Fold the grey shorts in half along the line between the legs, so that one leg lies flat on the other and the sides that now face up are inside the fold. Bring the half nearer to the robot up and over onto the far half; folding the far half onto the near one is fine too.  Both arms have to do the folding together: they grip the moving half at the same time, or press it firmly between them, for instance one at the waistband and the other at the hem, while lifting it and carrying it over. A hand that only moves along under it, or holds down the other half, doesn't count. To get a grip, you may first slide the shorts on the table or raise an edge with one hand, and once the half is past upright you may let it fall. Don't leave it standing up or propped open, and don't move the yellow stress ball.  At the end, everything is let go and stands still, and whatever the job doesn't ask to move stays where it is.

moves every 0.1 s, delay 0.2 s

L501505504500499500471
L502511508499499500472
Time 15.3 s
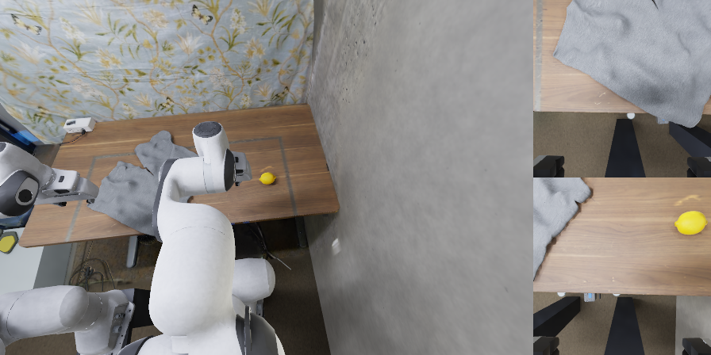C560 R459677341498600499599502512078e475591228 L335678326499600498599501513079e350591213

L505527521498497499488
L508543532496496499509
L512562544493494498500
L515575553490493497500
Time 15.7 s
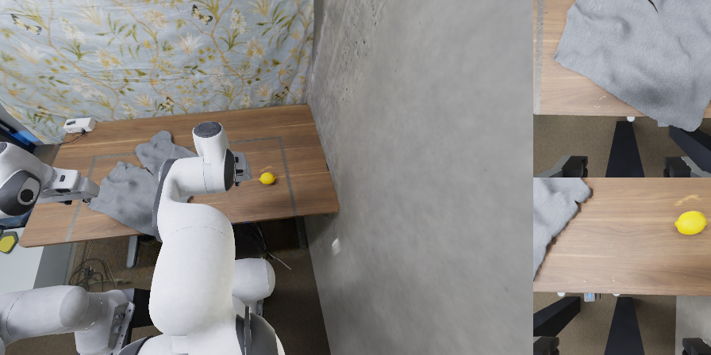C560 R459677341498600499599502512078e475591228 L334681329499600500599501514051e350589220

L517581559489491496500
L517585562488491496500
L517587561488490496500
L516588560489489495500
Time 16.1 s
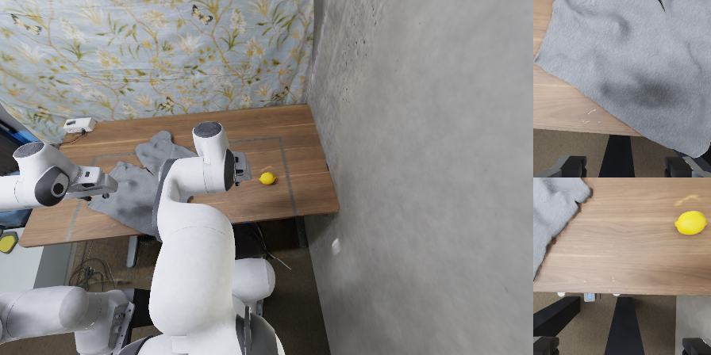C560 R459677341498600499599502512078e475591228 L337700342501600493598501520051e347586246

L516588555489488495500
L515588551489487495500
L513582543489487496500
L512577537489488496500
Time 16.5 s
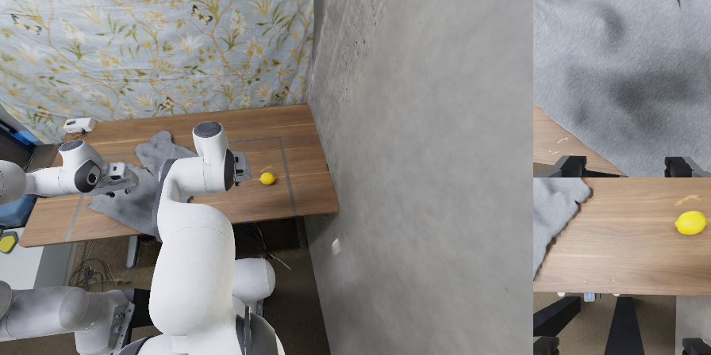C560 R459677341498600499599502512078e475591228 L341724357505599484595500530050e344592278

L510566528491489496500
L508556520492489496500
L507540513494491497500
L506528508495493497500
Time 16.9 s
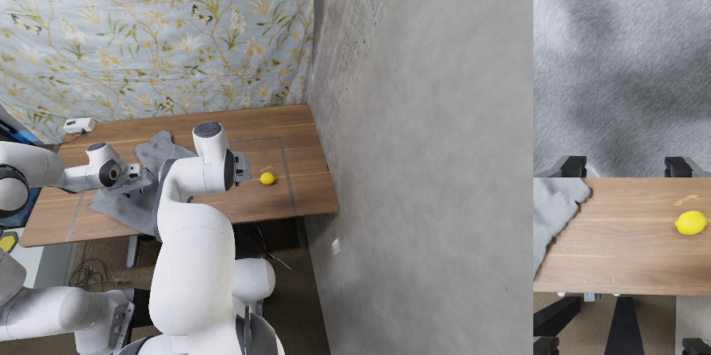C560 R459677341498600499599502512078e475591228 L343744364510596475592501539050e342604299

L505515506496495498500
L505508504497496498500
L505504502498496498500
L505503501498497498500
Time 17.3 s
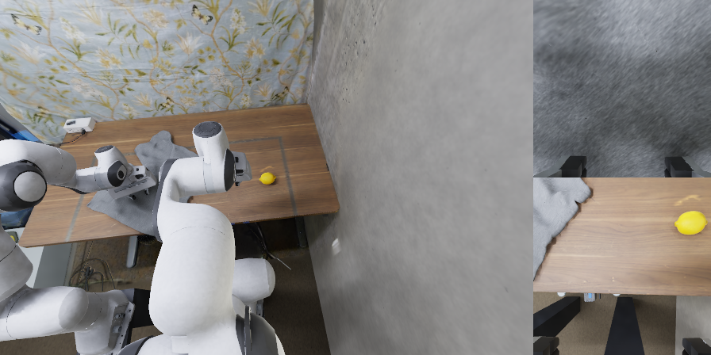C560 R459677341498600499599502512078e475591228 L343750366511596473591501542050e341610305

L505503500498497498500
L504504500498497498500
L504504501499498498500
L503504501
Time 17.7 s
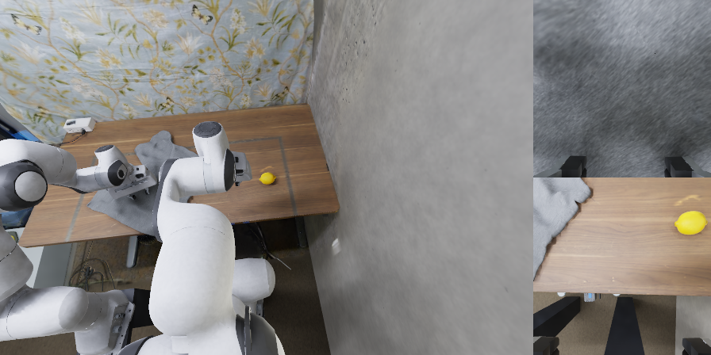C560 R459677341498600499599502512078e475591228 L343750366512595472590501544050e341610305

L501503501
hold
hold
hold
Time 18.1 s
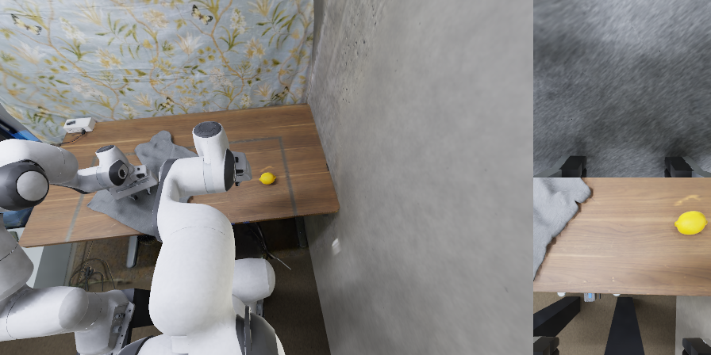C560 R459677341498600499599502512078e475591228 L344751366514595472590500545050e341611306

hold
hold
hold
hold
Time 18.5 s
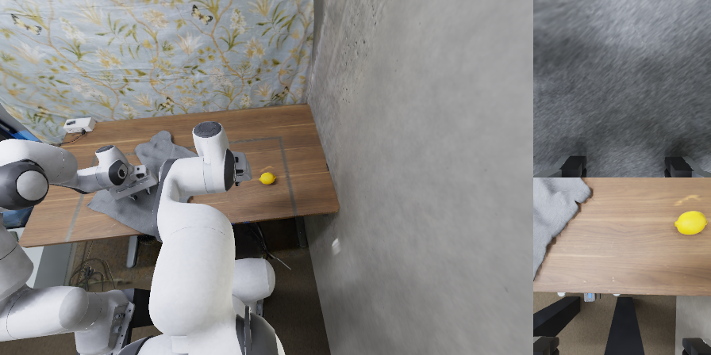C560 R459677341498600499599502512078e475591228 L344751367514595472589500545050e341611306

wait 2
L500501499
L500504499
L500507498
L501510498
L501511498
L501511498
L500510498
L499511496
L497513491
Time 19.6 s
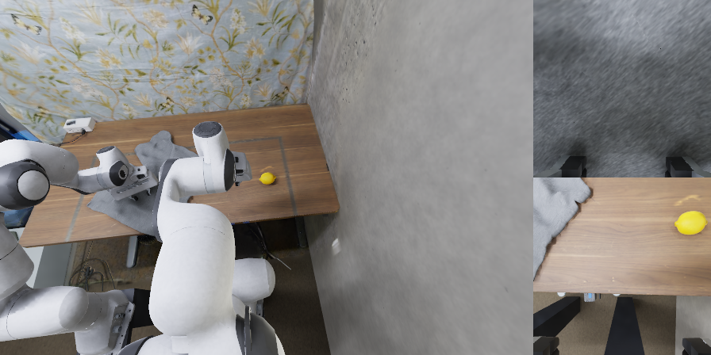C560 R459677341498600499599502512078e475591228 L344752366514595471589500545050e341612306

L495514486
L491516479
L488516473
L484515467
L481514461
L480514457
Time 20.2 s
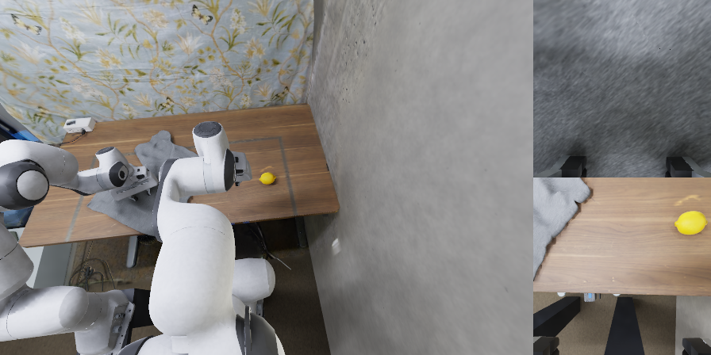C560 R459677341498600499599502512078e475591228 L343753365514595473589499545050e340611306

L480514456
L482511458
L484510460
L487510464
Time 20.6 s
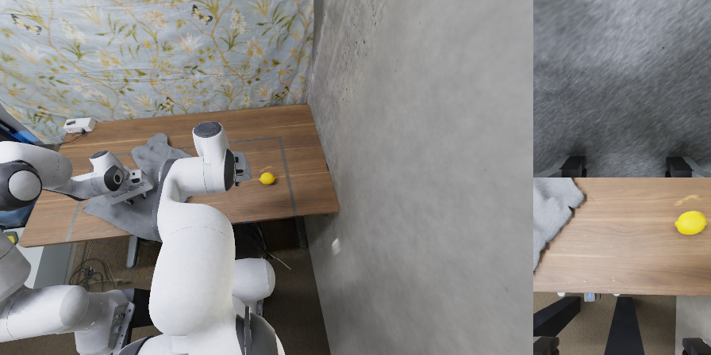C560 R459677341498600499599502512078e475591228 L339752360515595473589499545050e339609304

L489510468
L491505473
L493501476
L492489479502499499500
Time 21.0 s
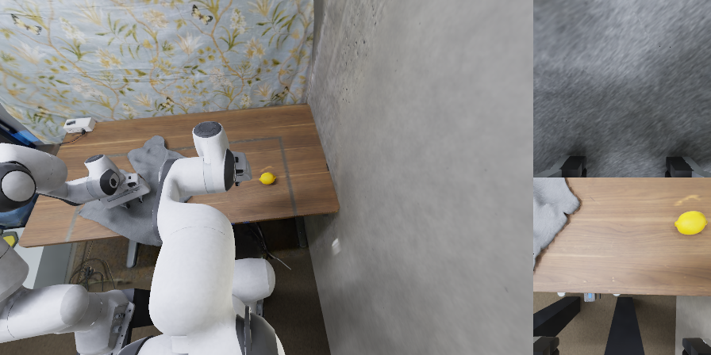C560 R459677341498600499599502512078e475591228 L337752356515595473589499545050e338608302

L491478481505497496500
L487465483510495493500
L485454486515493490500
L481446487517491489500
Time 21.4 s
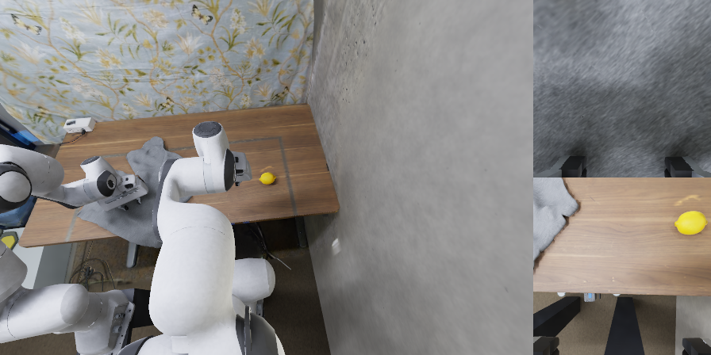C560 R459677341498600499599502512078e475591228 L336750353520595475587495548050e336605298

L477443485518491489500
L472443484518491490500
L469444483517491490500
L466445483516491490500
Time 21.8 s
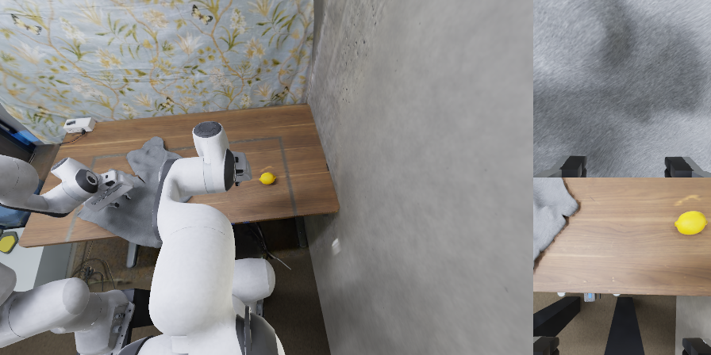C560 R459677341498600499599502512078e475591228 L329736354535593495579473555050e333597287

L464446483515491490500
L469456485513493492500
L474465485510494494500
L486480486506497497500
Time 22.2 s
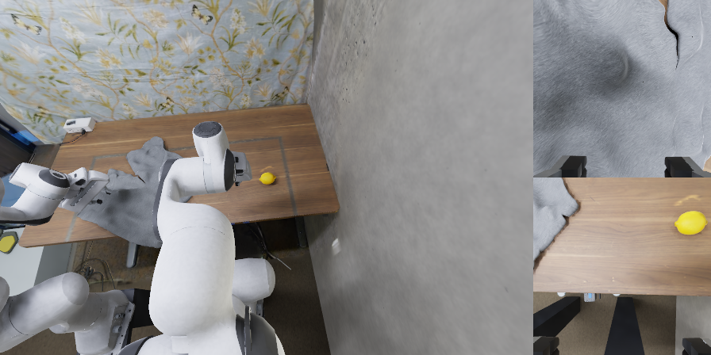C560 R459677341498600499599502512078e475591228 L318721352546588513569455557050e332591275

L496492488503499499500
L503499490
L505503491
L500500500500500500500
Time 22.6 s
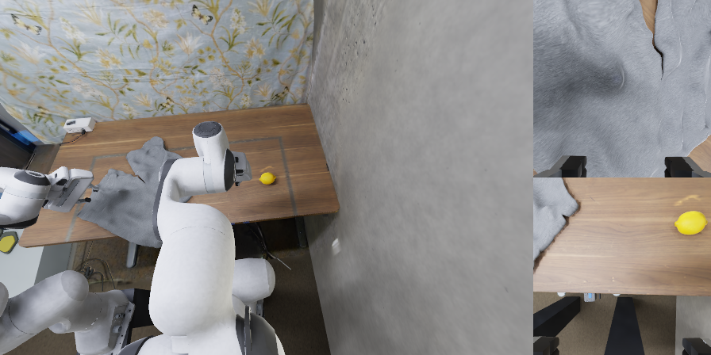C560 R459677341498600499599502512078e475591228 L314716352549585519566450556050e333589270

hold
hold
hold
L500501498
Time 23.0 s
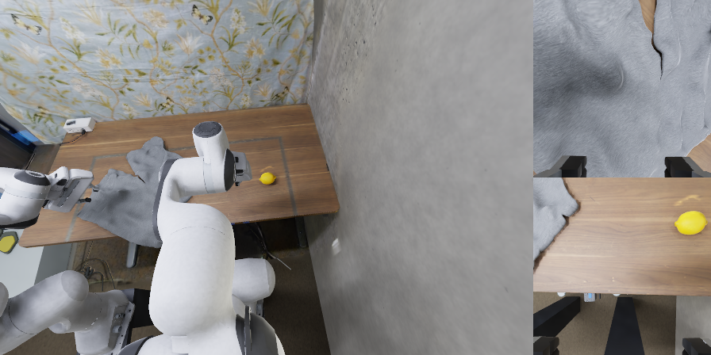C560 R459677341498600499599502512078e475591228 L314716352549585519566450556050e333589270

L500502498
L500502498
L500501498
L501501498
L501501498
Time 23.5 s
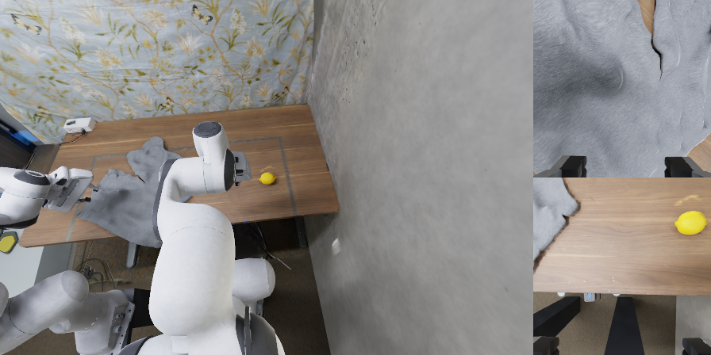C560 R459677341498600499599502512078e475591228 L314716352549585519566450556050e333589270

L501501498
L500501498
L500501498
L500501498
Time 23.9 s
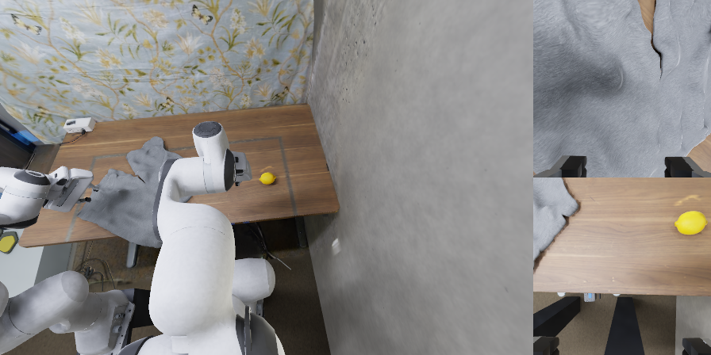C560 R459677341498600499599502512078e475591228 L314716352549585519566450556050e333589270

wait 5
R499506503500500503472 L497499500501499499500
R497512506500501505472 L495498499502499498500
R490528510500502513487 L489496497505497496500
R483545514500503521509 L484494495508496494500
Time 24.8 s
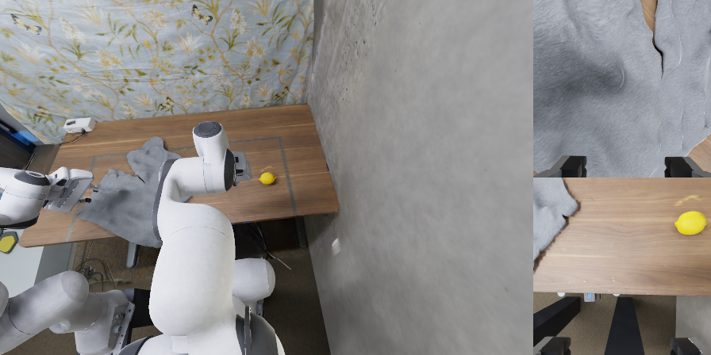C560 R459677342498600500599502512042e476591229 L314716351549585519565450557050e333589270

R472562510499503528500 L479493493510495492500
R465573506498504532500 L475493491511494491500
R456575495498504534500 L475495491511494491500
R450574487498505533500 L475496492512494491500
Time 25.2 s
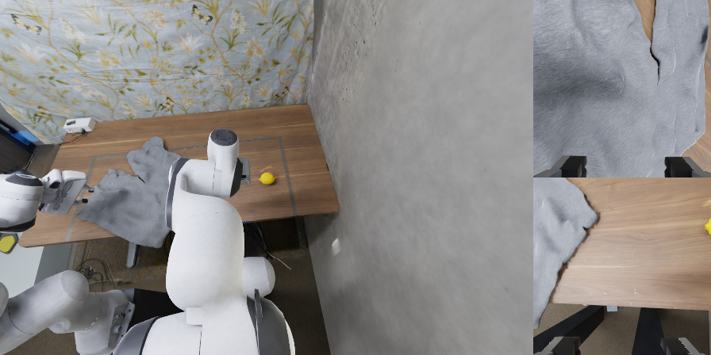C560 R452689345471596503596528509051e480588238 L309715350553580528559442556050e331589269

R445569476498505532500 L476499493512494491500
R442564470499505530500 L476502493512494491500
R439561463500505530500e459497580 L476505494511495491500
R436560459501505531500e434502582 L475507495511495491500
